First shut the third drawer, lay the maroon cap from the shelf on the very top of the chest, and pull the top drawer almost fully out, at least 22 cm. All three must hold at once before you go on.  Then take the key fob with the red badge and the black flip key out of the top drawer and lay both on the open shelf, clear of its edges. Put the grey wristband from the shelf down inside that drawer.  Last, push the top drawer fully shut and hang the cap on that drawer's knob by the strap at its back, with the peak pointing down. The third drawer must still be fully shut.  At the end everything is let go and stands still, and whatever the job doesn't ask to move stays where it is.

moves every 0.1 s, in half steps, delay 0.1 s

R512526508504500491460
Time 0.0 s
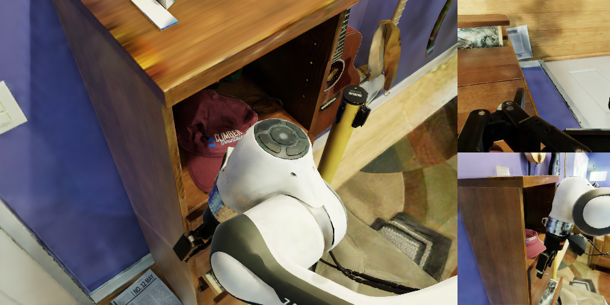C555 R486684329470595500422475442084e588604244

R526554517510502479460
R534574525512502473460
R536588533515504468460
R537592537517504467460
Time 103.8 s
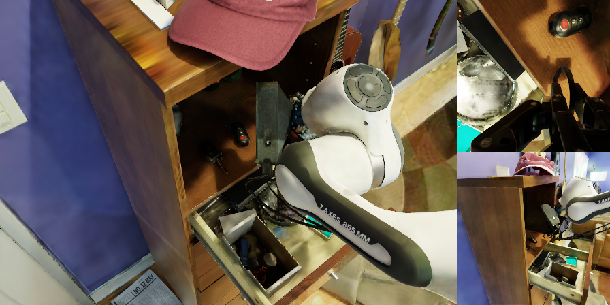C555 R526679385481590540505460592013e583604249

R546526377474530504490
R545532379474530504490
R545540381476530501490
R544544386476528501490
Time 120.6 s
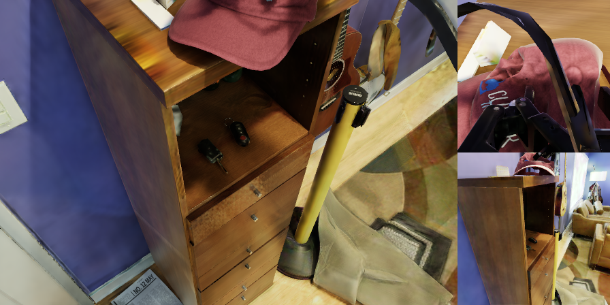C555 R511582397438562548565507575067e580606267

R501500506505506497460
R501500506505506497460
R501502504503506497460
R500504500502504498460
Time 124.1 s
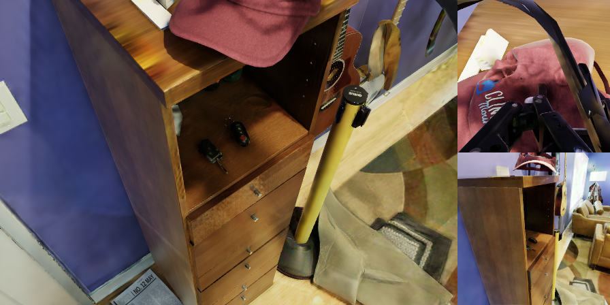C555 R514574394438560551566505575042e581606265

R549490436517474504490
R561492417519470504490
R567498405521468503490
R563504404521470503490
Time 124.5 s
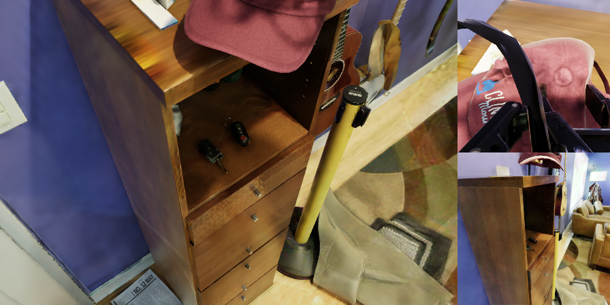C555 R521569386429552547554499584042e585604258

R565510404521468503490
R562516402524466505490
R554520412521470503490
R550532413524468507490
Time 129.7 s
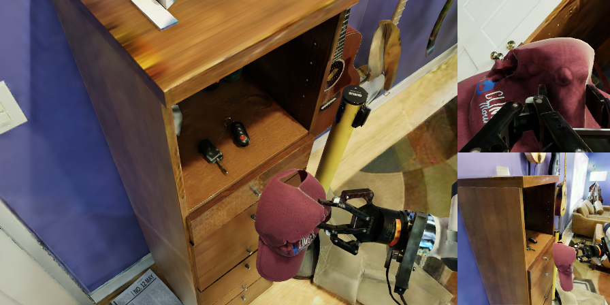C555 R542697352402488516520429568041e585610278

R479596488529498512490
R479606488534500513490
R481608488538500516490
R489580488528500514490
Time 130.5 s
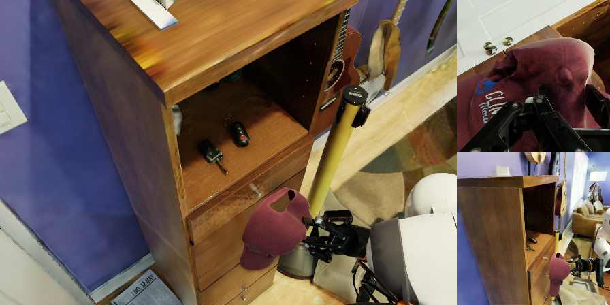C555 R536719354404474511528413541041e570632307

R491532498513500511490
R492520502507500511490
R491510504504500509490
R490504502502500508490
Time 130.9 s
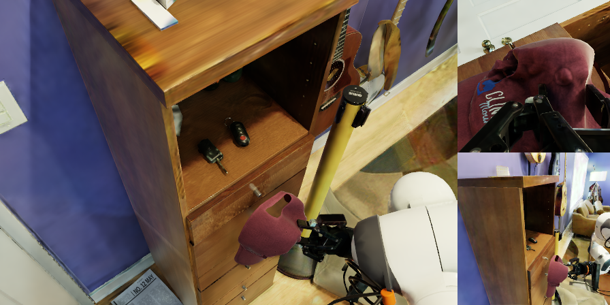C555 R534723356405472509530412537041e568638312

R492504500502502508490
R492504500500502508490
R494506499500502508490
R495506497499502506490
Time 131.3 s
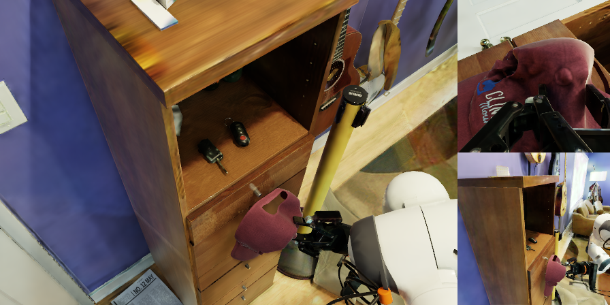C555 R532724358405471509531412535041e568640313

R498504492499502506490
R502502489497502507490
R503500487497502507490
R503498487497502507490
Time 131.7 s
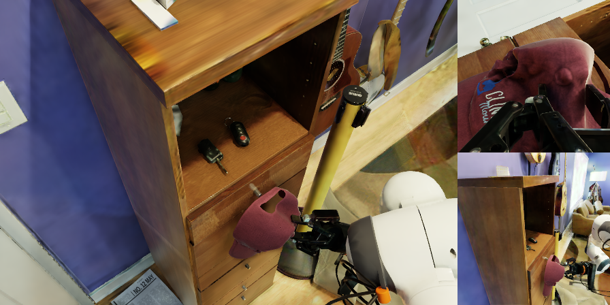C555 R532724359405470509531412535041e568641314

R503498485497502507490
R503498487
R503498487
R503498487
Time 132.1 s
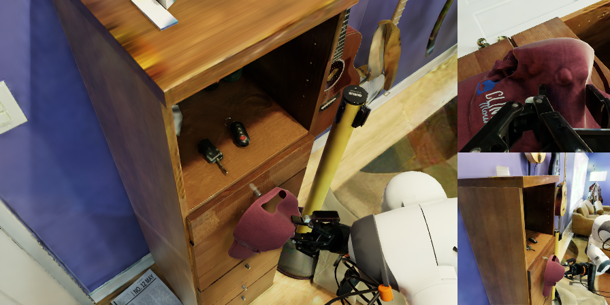C555 R532725358406468510533413536041e569641314

R502496489
R500496492
R499496494
R499496496
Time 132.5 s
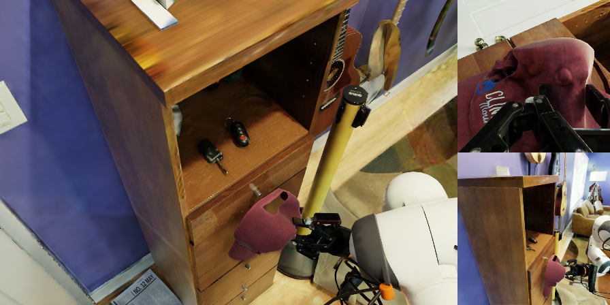C555 R532725358406467511534413536041e569641314

R499496496
R500496498
R498496500
R498496502
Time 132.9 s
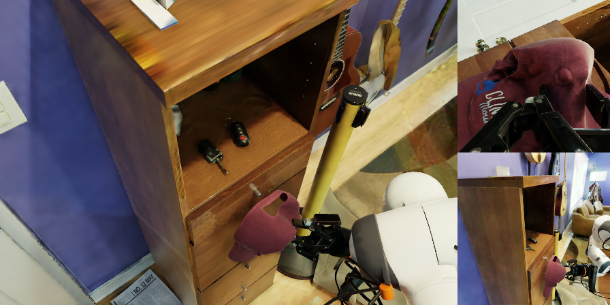C555 R532725357406467510534413536041e569641314

R498496502
hold
hold
hold
hold
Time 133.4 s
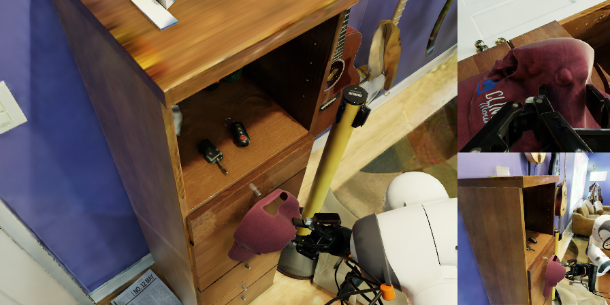C555 R532724357406467510534413535041e569641314

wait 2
R492504512
R485504524
R482504529
R479506533
R477506536
R481506533
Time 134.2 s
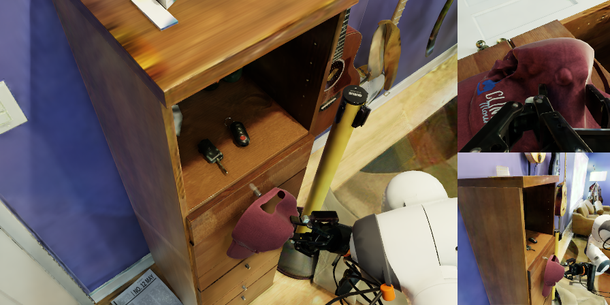C555 R530724359406468508533412535041e569641314

R484512528
R487518525
R491518523
R493522522
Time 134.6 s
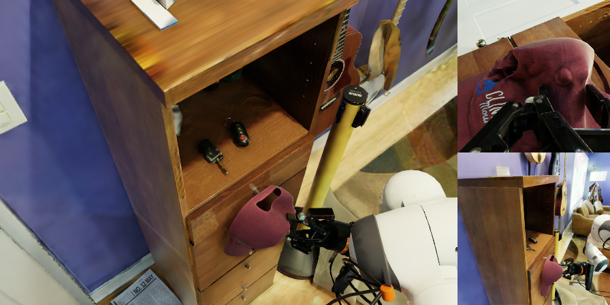C555 R529724360406468508533412535041e569641314

R495528524
R495528524
R497526521
R499522521
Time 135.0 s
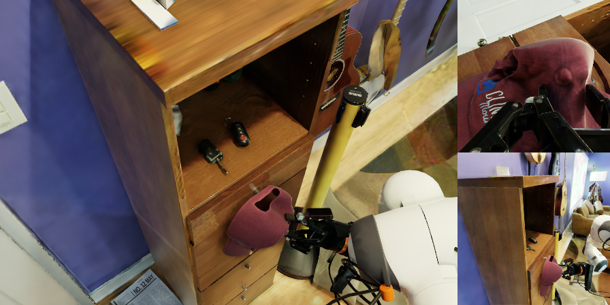C555 R528725360405468508532412535041e569642314

R499520521
R499518521
R499518521
R498516517
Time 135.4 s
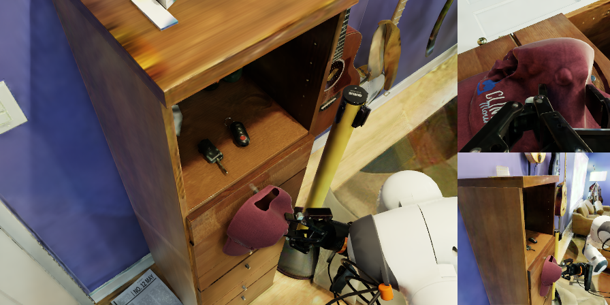C555 R528727362406468509533412535041e569643315

R498512511
R499506506
R499504504
R499504504
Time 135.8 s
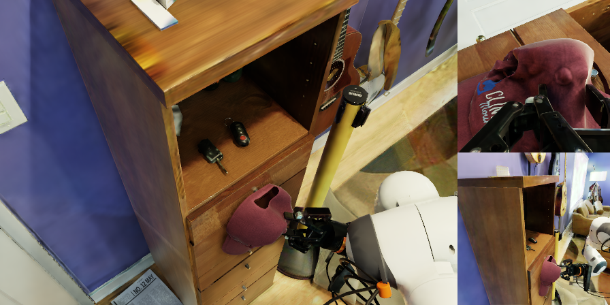C555 R528727363406467510534413536041e569644316

R499504504
R499504504
R499504504
R498502502
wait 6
R498502502500500498522
R498502502500500498522
R498502502500500498522
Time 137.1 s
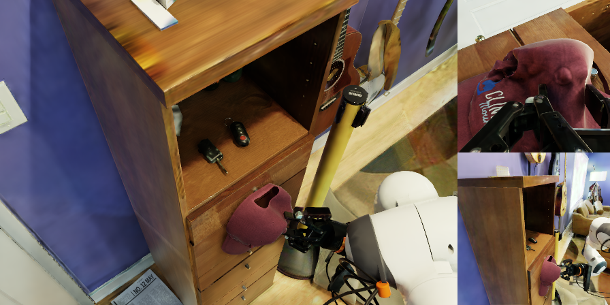C555 R528728363406467510534413536047e569645316

R498502498502500498515
R498500492502498498507
R498498490
R498496490
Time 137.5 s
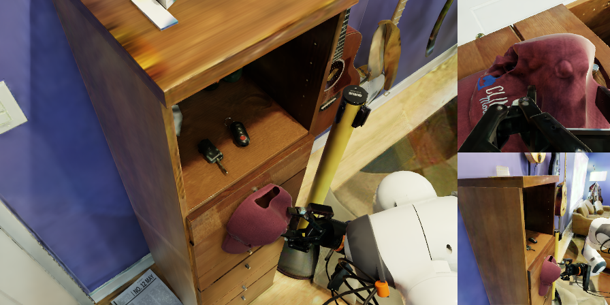C555 R528728364406468510534413536063e568645317

R498496490
R498496490
R498496490
R500496492
R500496492
R522500489
R544502486
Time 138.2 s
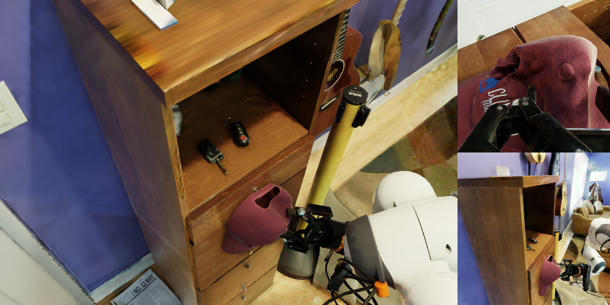C555 R528729363406468509533413536063e569645317

R569508478
R585508477
R578506481501504506500
R571506480500504508500
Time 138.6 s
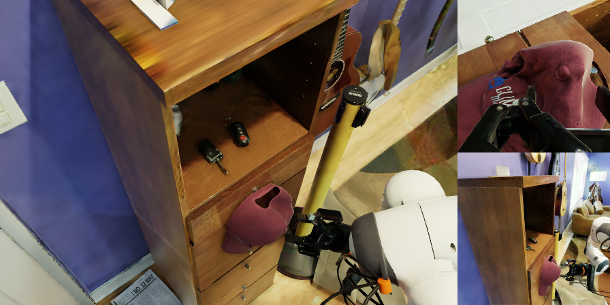C555 R537730360405471509530412536063e571645317

R561510478500502508500
R552510478502500508500
R547510479502500508500
R542508485502500508500
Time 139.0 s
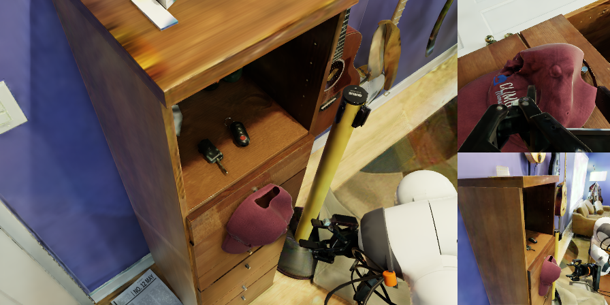C555 R544732357405471510530412536063e575647319

R536506488502500508500
R535504490502500508500
R533502491502500508500
R533502493502500508500
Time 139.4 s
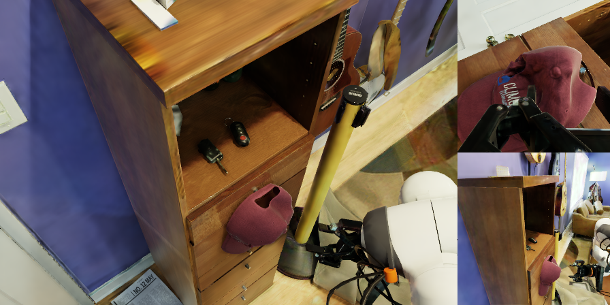C555 R547732355405471510531412536063e576648320

R533502493501500506500
R528502496501500506500
R522502497502500508500
R518500500502500508500
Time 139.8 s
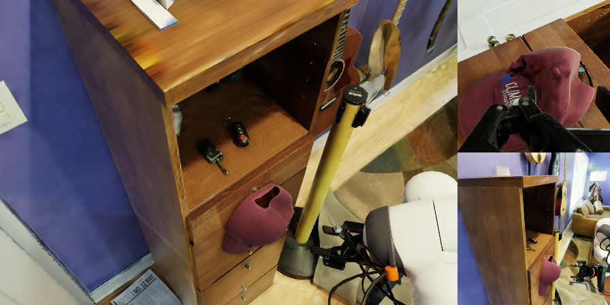C555 R549733354405471510530412536063e577648320

R514500499502498508500
R515500501502498508500
R515498501502498508500
R515502501501500506500
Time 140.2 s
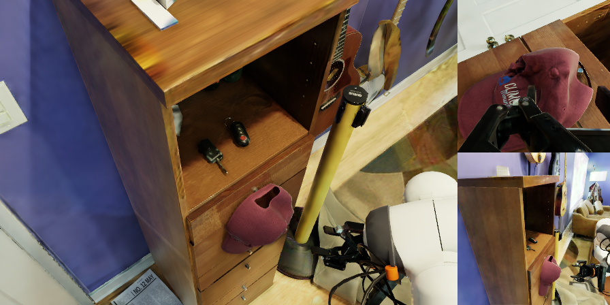C555 R550732354405470510532412536063e578649321

R511504502
R506502501
hold
R496498501
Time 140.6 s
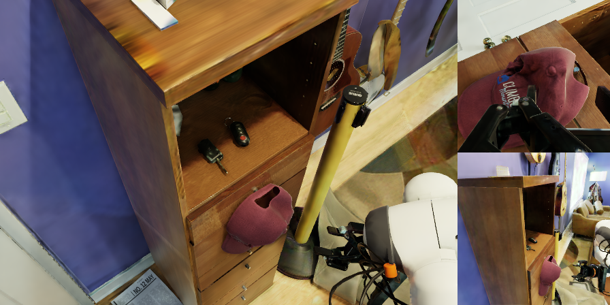C555 R552733354406468510533413536063e578651322

R496496501
R496496501
R496498499
R496498499
R496498499
R496498499
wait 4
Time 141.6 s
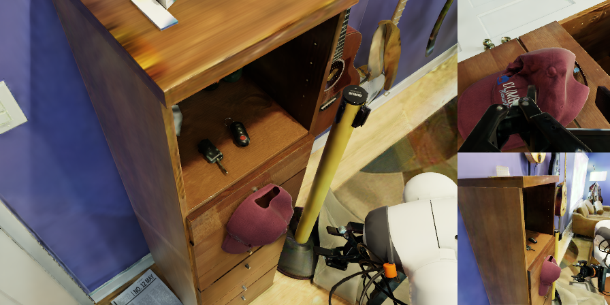C555 R551733354406468510533413536063e578652322

hold
hold
hold
hold
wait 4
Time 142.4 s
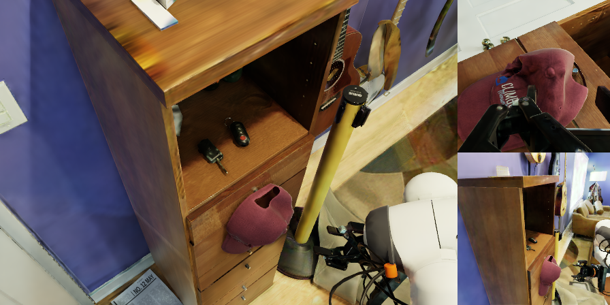C555 R551733354406468510534413536063e578651322

hold
hold
hold
hold
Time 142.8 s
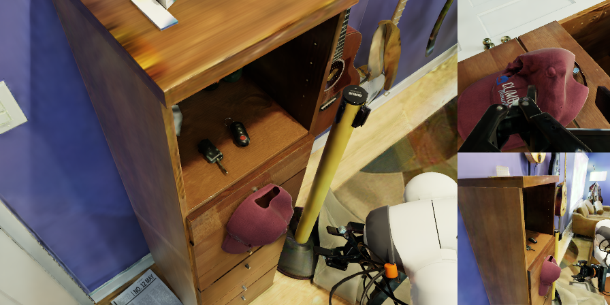C555 R551733354406468510533413536063e578651321

done
